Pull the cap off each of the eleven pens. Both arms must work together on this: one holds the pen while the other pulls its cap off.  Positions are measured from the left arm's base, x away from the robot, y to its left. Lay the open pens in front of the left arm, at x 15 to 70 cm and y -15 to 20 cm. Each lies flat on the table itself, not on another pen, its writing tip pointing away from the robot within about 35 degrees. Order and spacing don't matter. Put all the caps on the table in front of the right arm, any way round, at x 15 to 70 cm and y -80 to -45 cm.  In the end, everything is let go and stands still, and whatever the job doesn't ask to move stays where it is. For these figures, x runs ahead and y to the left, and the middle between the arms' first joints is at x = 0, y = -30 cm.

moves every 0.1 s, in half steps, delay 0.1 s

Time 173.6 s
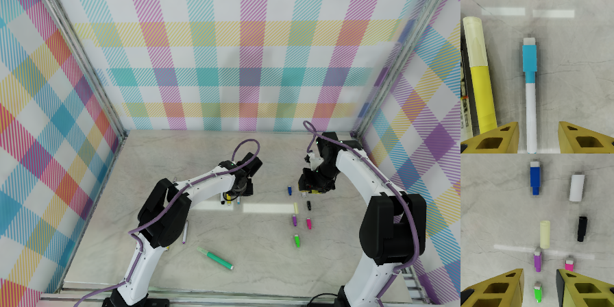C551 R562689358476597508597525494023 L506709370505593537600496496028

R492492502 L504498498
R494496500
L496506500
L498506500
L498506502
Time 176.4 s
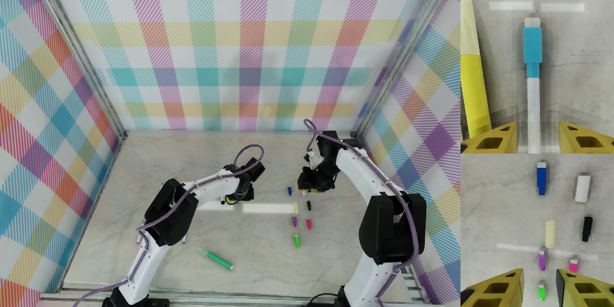C551 R561688358474596507596527495023 L505715368500594534600502497028

L496520496
L496520496496500504500
L498518496
L496524494
L494530492494500504500
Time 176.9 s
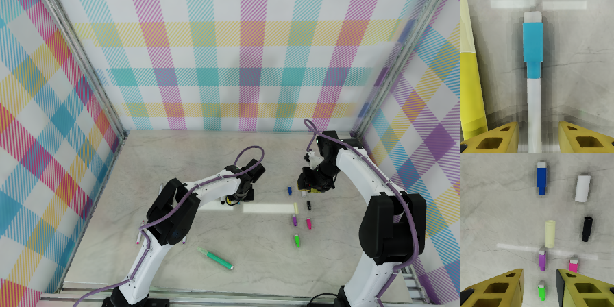C551 R561688358474596507596527495023 L505717368499594533600503497028

L491534490494500506500
L500500500500500500500
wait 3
R500500500500500500520 L500502500500500500472
R500500500500500500520 L500502500500500500472
R500500500500500500511 L500502500500500500489
L500502500500500500493
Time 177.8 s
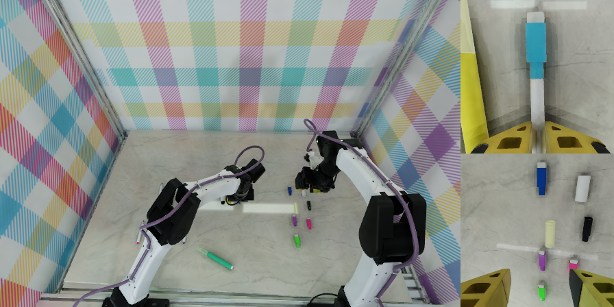C551 R561688358474596507596527495042 L505717368498594533600503497008

R470492500502500508500 L502480504504500496493
R438484499505498516500 L506458506508500494493
R390472498507498528500 L508412504511500477493
R352462498510498540500 L512366499516500461493
R332452497510498546500 L502342464515500437493
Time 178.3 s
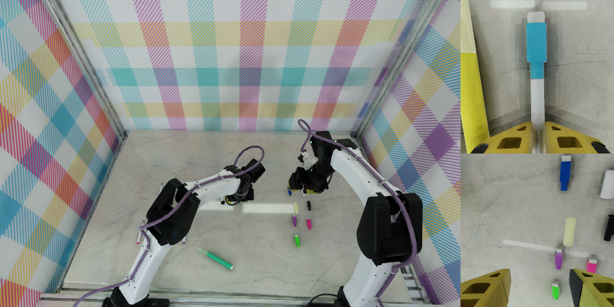C551 R551687357467594505594533497043 L505716368499594533600502497008

R330444499511502552500 L499332436514500417493
R332442499509504554500 L489356410509500405493
R332440501507504554500 L491382404505502402493
R346462502501504548500 L495412408503504408493
R362486503496506540500 L503426414503508414493
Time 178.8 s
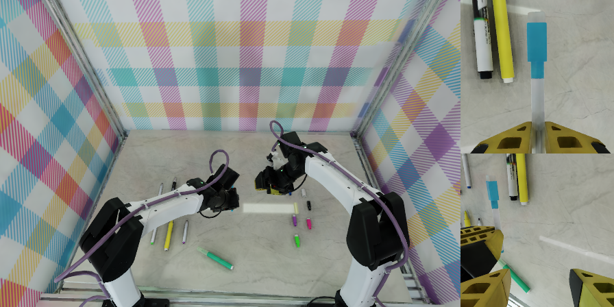C551 R519681355444583504583556501043 L497697348534587535593464499008

R396518510489506527500 L517452449500508432493
R425544514485508515500 L525478481497506448493
R455538514488506509500 L530478506502506464493
R473510515498506508500 L524478509505506474493
R481484517507504510500 L518478505505506480493
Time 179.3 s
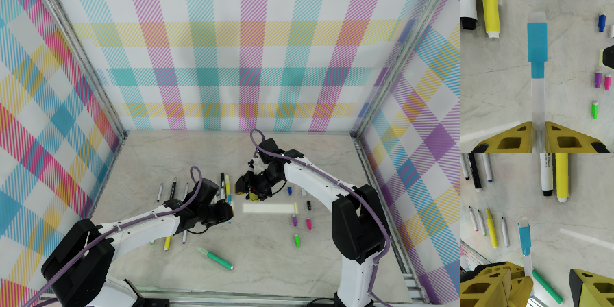C551 R504688353437577497577563494043 L496696339556577531581441501008

R481478517511502509500 L512482503505504484493
R483478515509502510500 L508484504503504486493
R483478515509502510500 L506486504503504488493
R483480513509502510500 L506486502503504488493
R483480513511502509500 L506486504503504488493
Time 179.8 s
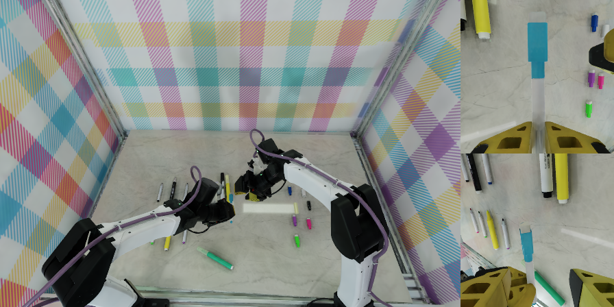C551 R504688354436577497577563492043 L497695339558575531579439501008

R485480513511500509500 L506486504503504488493
R485480511508500508500 L506486504503504488493
R486480509508500508500 L506486504505504488493
R486480509508500508500 L506486504505502488493
R486482509508500508500 L504488504503502490493
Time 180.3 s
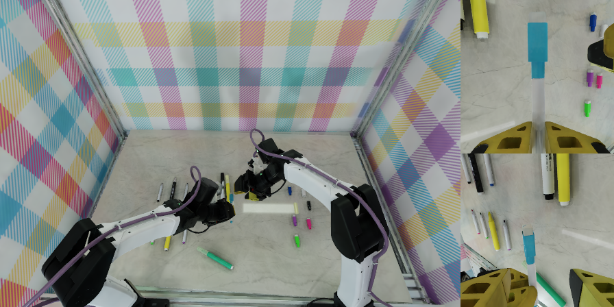C551 R504688354436577498577564493043 L497695339559575531579438500008

R486482509508500508500 L504486502504502492493
R486482509508500508500 L504486502504502492493
R486482509508500508500 L504486504504502492493
R486482509508500508500 L504486504504502492493
R486482509506500508500 L504486502506502492493
R490484505504500506500 L504486502506502492493
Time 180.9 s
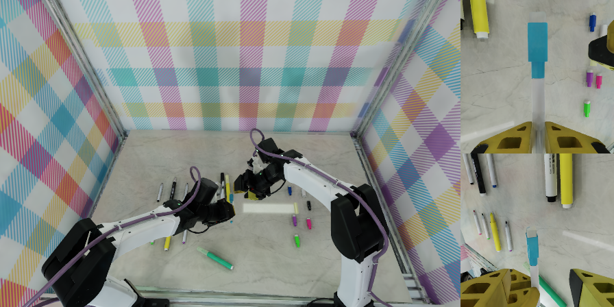C551 R503687355435576499576565494043 L497695339559575531578438500008

R494488502 L504486504504502492493
R496488502 L504486502504502492493
R496488502 L504486504504502492493
R498490502 L504486504504502492493
R498490502 L504486502504502492493
R498490502 L504486504504502492493
R484514501500498500500 L502494502502502496493
R472538497498496498500 L500502500500500500493
R462552498
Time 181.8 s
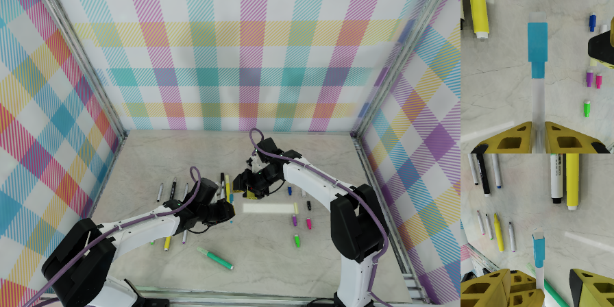C551 R502687355434575499575566494043 L497695339559575531578438501008

R458568500496498496500
R466564504496500494500 L500494500
R476556507496502494500 L500494500
R488542509498504494500 L500494500
R499530510500504496500 L500494500
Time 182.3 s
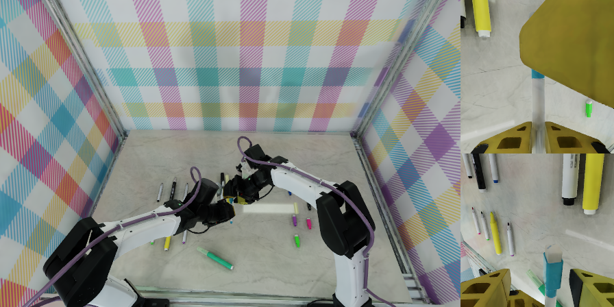C551 R494694354434575496575566496043 L497696339559575530579438501008

R503522510502504496500 L500494500
R504522508500504494500 L500494500
R506524506500504494500 L500494500
R506524504498504492500 L500494500
R506524504498502492500 L500494502
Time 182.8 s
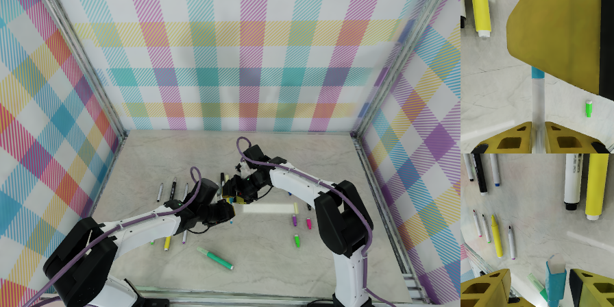C551 R493694355433574497574567496043 L497696339559575530579438501008

R508524504498502492500 L500494502
R508524504498502492500 L500494502
R508524504498502492500 L500494500
R508524504498502492500 L500494500
R508524504498502492500 L500494502
R508524504498502492500 L500494500
R508524504498502492500 L500494500
R508522504498502494500 L500494502
R506514502 L500494502
R504506502 L500494500
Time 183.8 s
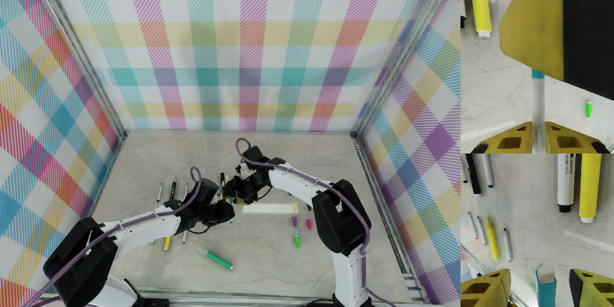C551 R493697355434575496575566495043 L497696339559575530579438501008

R504502502 L500494500
R504502502 L500494500
R504502502 L500494502
R504502502 L500494502
R504502502 L500494500
L500494500
L500494500
L500494502
R502502500500500498460 L500494502
R500500498500500498460 L500494500
R500500498500500498480 L500494500
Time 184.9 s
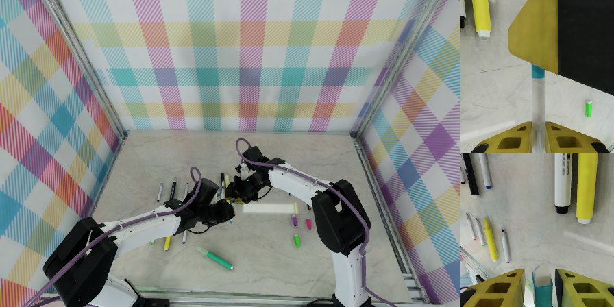C551 R493697355435576497576565495016 L497696339559575530579438501008

R502500500500500500490 L500494502
R502500500500500500490 L500494500
R502500500500500500490 L500494502
L500494500
L500494502
R503496512506502500490 L501500490496504500493
R503494526510504499490 L501506478492506500493
R506488544518508501490 L502514460486510501493
R507482562526510501490 L501522444480514503493
R512474581534514502490 L498530428472518503493
R515466601540518502490 L497538412466520506493
R520456619548522503490 L496544392458524506493
R521446627550522505490 L492548384456526508493
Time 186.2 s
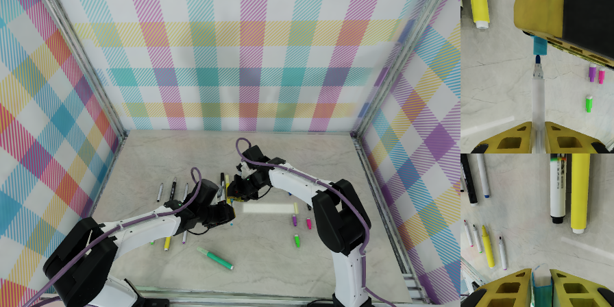C551 R495697360436577504577564497011 L498697335559577524579438501008

R553462555532514494490 L449528445473516515493
R584478490515506481490 L408510503487510523493
R617488438502502470490 L374500541499506528493
R638484413498498464490 L361488561508506530493
R643482402494498462490 L367480563514512529493
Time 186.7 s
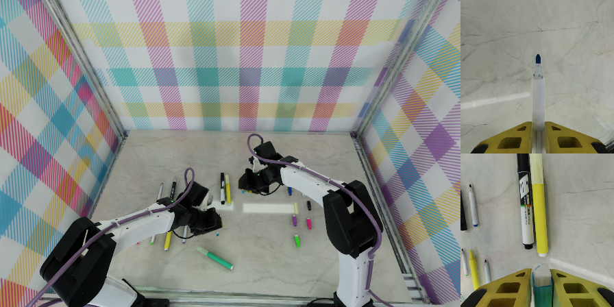C551 R508696365444581517582557497011 L483703332550586512586449507008

R645494394490496458490 L367480563514514533493
R646506386486496457490 L363484563514516535493
R646514382484494455490 L361490563512514537493
R648512378482494455490 L361500561508514540493
R648510378482494455490 L361508559504514540493
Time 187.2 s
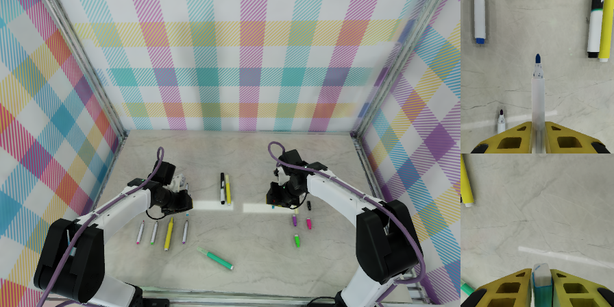C551 R533696348465593512593536495011 L456699349534591524593464503008

R650512378482496455490 L361510561504514540493
R650518376480494455490 L361506563504512538493
R630538387480494457490 L361508565506512538493
R611556400480494459490 L361510567506510538493
R570570428484494471490 L381534558504510536493
